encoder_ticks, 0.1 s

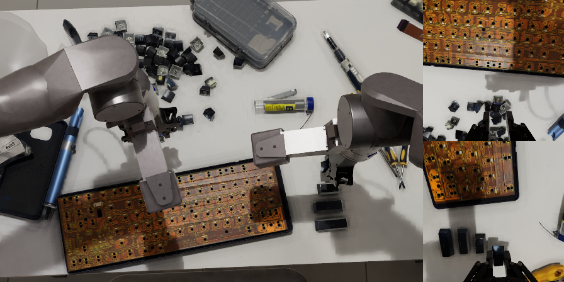R joints 86 57 -112 -113 19 49 52, 334 -210 41, 0 4 -100, 100 2 0, 16. L joints -94 29 113 -96 2 -10 -63, 387 64 71, 1 -8 -100, -25 97 -8, 24. Camera 100 -12 1084, 26 -1 -97, -4 -100 0
3028,2691,775,767,2267,2604,2635,16,980,2373,3339,958,2076,1935,1331,24

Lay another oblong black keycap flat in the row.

2986,2670,786,787,2253,2614,2626,2,988,2334,3351,994,2077,1941,1317,24
